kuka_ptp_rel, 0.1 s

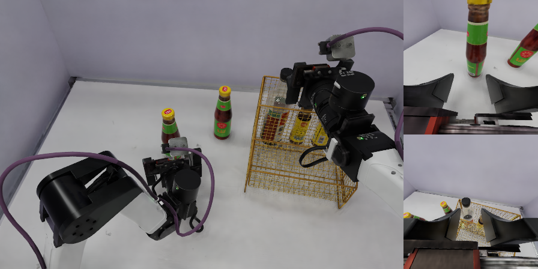R joints 18 83 66 14 6 0, 462 -172 313, 98 21 -5, 21 -98 0, 54. L joints -45 115 40 63 -65 -10, 387 137 66, 93 35 -8, 35 -94 -2, 83. Camera -107 -1 777, 64 7 -77, 10 -100 0

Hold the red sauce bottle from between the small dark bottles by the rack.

R: GRIP(53.8)
L: PTP_REL {A1 -0.05, A2 0.82, A3 0.57, A4 0.48, A5 -0.07, A6 0.12}
L: GRIP(84.1)
